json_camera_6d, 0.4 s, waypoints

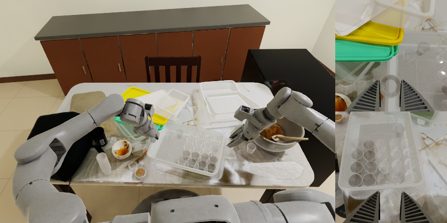R 300 141 990, -37 54 75, 41 -64 66, 42. L -76 125 1052, 15 38 91, 96 18 -23, 42. Camera 914, -3 -73 -68
{"right": {"position": [0.300, 0.141, 0.990], "rotation": [-0.834, -0.552, -0.016, 0.408, -0.635, 0.656], "gripper": 0.042}, "left": {"position": [-0.076, 0.125, 1.052], "rotation": [0.247, -0.909, 0.336, 0.958, 0.177, -0.226], "gripper": 0.042}}

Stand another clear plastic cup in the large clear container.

{"right": {"position": [0.300, 0.141, 0.990], "rotation": [-0.831, -0.556, -0.014, 0.412, -0.631, 0.658], "gripper": 0.040}, "left": {"position": [-0.010, 0.112, 1.061], "rotation": [0.207, -0.921, 0.330, 0.969, 0.146, -0.202], "gripper": 0.040}}
